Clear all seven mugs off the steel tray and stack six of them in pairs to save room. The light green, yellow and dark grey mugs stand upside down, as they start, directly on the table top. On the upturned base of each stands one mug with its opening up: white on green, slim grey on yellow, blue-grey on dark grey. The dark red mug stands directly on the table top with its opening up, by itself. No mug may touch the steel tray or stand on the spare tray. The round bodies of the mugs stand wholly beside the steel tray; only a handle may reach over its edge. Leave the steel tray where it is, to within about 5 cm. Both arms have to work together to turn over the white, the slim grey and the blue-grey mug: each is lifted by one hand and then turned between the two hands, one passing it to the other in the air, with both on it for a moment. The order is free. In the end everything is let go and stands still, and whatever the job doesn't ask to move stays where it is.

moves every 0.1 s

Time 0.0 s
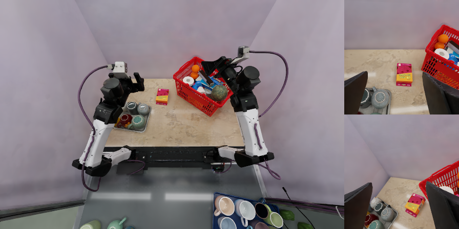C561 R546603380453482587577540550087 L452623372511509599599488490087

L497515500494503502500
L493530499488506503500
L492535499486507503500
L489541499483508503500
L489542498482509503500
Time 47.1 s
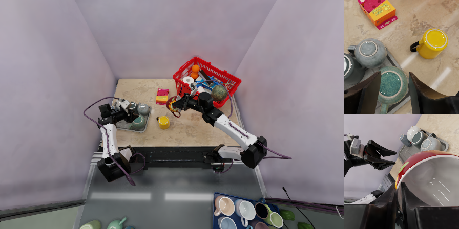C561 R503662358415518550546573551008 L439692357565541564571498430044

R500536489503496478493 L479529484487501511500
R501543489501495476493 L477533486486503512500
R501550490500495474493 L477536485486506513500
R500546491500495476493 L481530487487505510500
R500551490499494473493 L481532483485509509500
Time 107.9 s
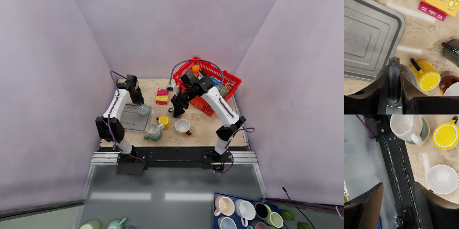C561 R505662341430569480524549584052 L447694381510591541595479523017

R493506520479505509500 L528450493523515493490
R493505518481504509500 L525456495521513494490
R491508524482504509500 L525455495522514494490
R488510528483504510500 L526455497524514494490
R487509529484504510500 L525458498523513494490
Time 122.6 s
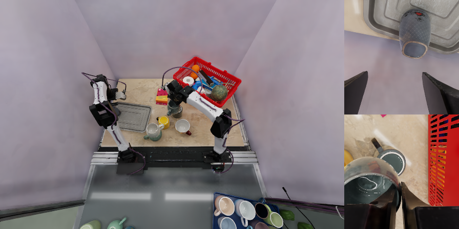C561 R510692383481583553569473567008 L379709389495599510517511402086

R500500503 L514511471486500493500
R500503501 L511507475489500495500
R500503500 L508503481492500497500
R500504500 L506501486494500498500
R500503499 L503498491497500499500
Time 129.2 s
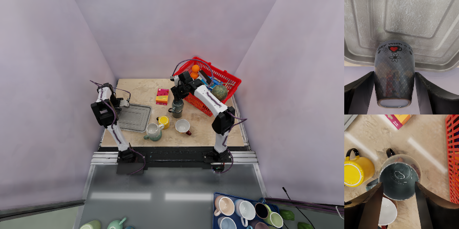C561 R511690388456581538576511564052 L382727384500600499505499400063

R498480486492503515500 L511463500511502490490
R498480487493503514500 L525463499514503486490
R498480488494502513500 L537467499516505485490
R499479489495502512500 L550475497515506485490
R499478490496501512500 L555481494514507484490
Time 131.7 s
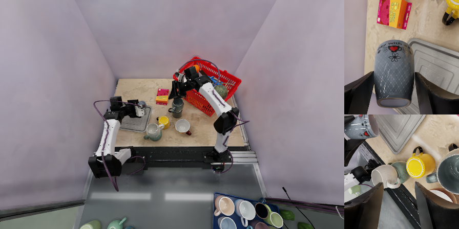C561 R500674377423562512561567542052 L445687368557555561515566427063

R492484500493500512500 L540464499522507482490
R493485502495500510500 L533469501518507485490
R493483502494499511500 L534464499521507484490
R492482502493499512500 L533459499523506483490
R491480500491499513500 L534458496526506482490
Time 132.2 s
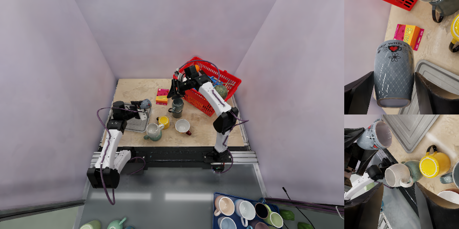C561 R497670375417556507554577535052 L456680364567533566523576439063

R492480498490498513500 L534453493528505481490
R492477498490498513500 L529446494530504480490
R493476497490497513500 L525445494531503479490
R495476498490497513500 L523447492530503479490
R496478498490497512500 L521450491529503480490
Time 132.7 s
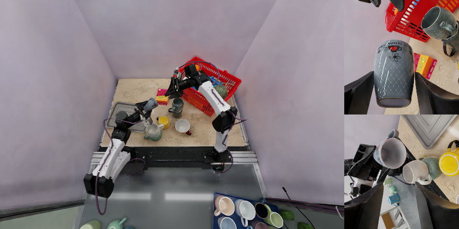C561 R494663373411546499545586524052 L468671359576502565535583457063

R498483500493497510500 L514457494523501484490
R499485500494497509500 L513462496521501485490
R500486501495497508500 L512467497519500486490
R500486502496498507500 L513473497517501487490
R501488501497498506500 L510473496515501489490
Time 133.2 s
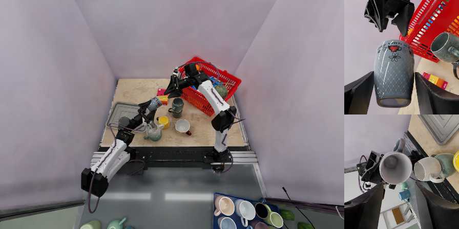C561 R492659372409540493539591518052 L474665356578484560542585468063

R502492500498498505500 L504472497514499490490
R502494499498498504500 L501469496514499491490
R502494499499498504500 L502471494514499491490
R502495499499498504500 L502473494513500492490
R502495499499498503500 L503477495512500492490
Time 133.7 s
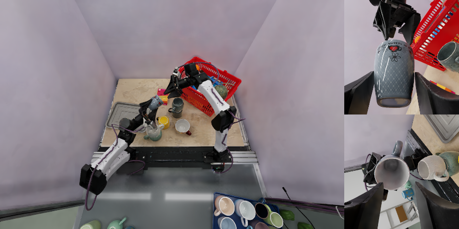C561 R492658371408538491537592514052 L476660356578475557547585474063

R502495499499499503500 L501479496510499493490
R502496499500499503500 L500482497509499494490
R503496500500499503500 L499485497508499494490
R503497501501499503500 L498486498507498495490
R503497501501499503500 L498487498506498495490
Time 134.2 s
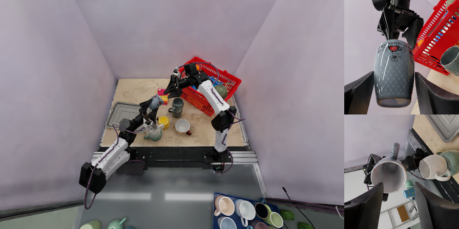C561 R492657371408538491537592513052 L477659355578471556548585477063

R503497501501499503500 L498488498506498496490
R503498500501499503500 L498489498506499496490
R503499499 L498489498506499496490
R503499499 L498490498505499497490
R503495499 L498490498504499497490
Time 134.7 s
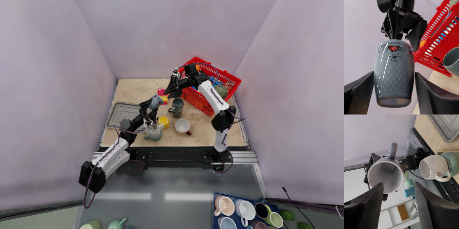C561 R492658371407536490535593513052 L477658355576469556550584479063

R502494498 L499491498504500498490
R501495497 L499494498
R501496498 L500497499
R501498499
L500502501
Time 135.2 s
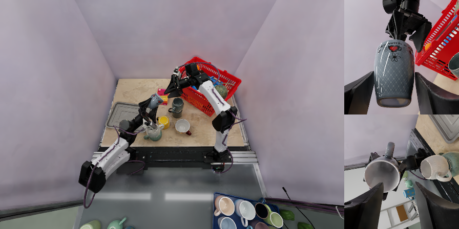C561 R492656371407535490533593515052 L477655355576465555552584483063

L501503501
L501503501
L502503500
L501502500
hold
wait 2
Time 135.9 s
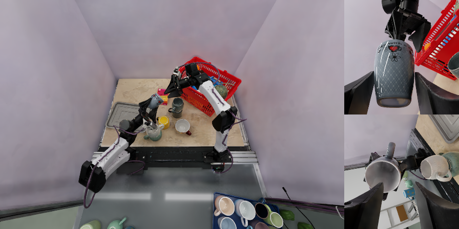C561 R492656371407535490533593515052 L477655355576465555551584482063

hold
hold
hold
hold
hold
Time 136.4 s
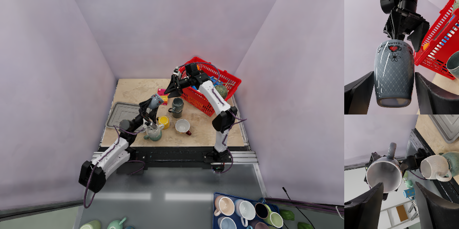C561 R492656371407535490534593515052 L477656355576466555551584481063

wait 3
R490507496500502498500
R480512492500504497500
R481512493500505497500
R478508488502504498500
R479499488505503501500
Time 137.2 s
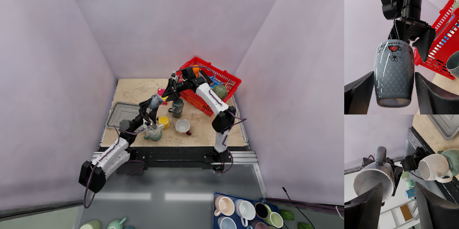C561 R488663368408539490538592509052 L477656355576466555551584481063

R481496489506503502500
R483496489505502502500
R485497491505502501500
R488499493504502501500
R489499493503501501500
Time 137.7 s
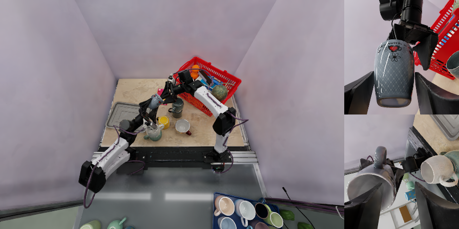C561 R484664364408538490537592510052 L477656355576466555551584481063

R490499493503501501500
R493497494503501501500
R495498495503501500500
R498496498503501500460
R499494501503501501460
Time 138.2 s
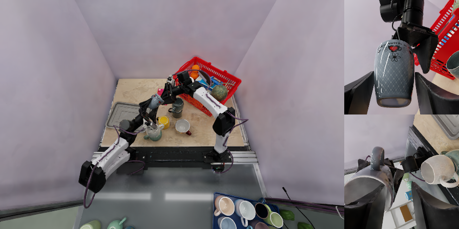C561 R482665363408538489537592510028 L477656355577467555551584480063

R499494501503501501460
R499495501503501500486 L499495499
R499495501504501500494 L498493499503499498490
R499495501504501500495 L498493499503499498490
R499495501504501500495 L498493499503499498490
R499496502504501500495 L498493499503499498490
R499496502503501500495 L498494500503499499490
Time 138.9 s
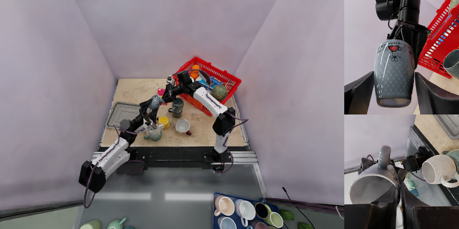C561 R482664363408537489537593510007 L478657355577468555550584479063

R499497502503501500495 L497494500502499499490
R499498501503501500495 L498495500
R499499501 L498496499
R499499501 L498496499
L498497500
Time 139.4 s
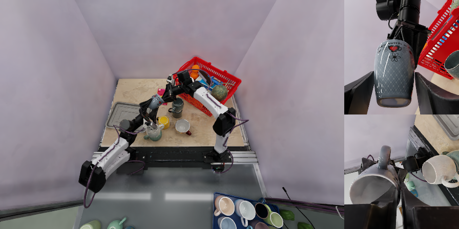C561 R482663363408538490537592511007 L478657355577467555550584480063

L499497500
L499498500
L499498500
L499498500
hold
R500502501
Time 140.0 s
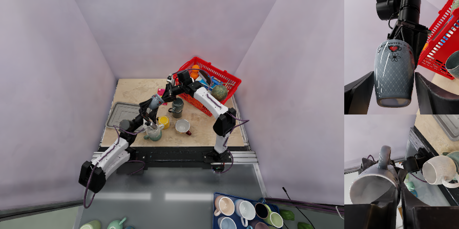C561 R482663362408538490536592512007 L477656355577466554550584481063

R500502502
R500502501
R500502501 L499500501499499499525
R500502502 L499500500499499499525
R500502501 L499501500499500499523
L505510501496503502500
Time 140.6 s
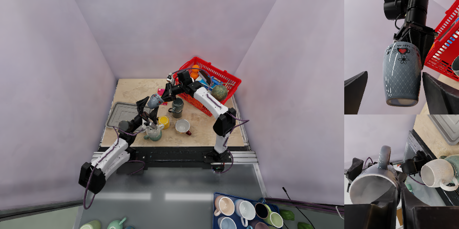C561 R482663364408537493536592515007 L476653354574463556553583485087

R501502498496500499495 L500523493493505504500
R501503498496500499495 L494534484491508505500
R501502497496500499495 L493539482490508506500
R502504497496499499495 L489546478488509506500
R502505496496499498495 L488551478484509507500
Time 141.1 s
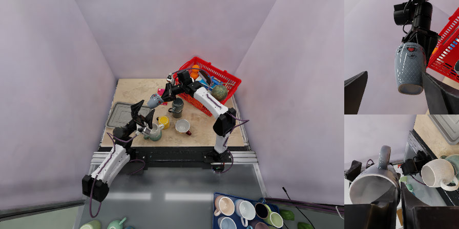C561 R482663364408538492537592514007 L469650345574456551556582490087

R503505496497499498495 L486561478479510508500
R511503502499500494495 L495552487477510509500
R519501508501502491495 L504538496477510508500
R526499513502503488495 L509522504477509506500
R524494514503503490495 L508514505480508505500
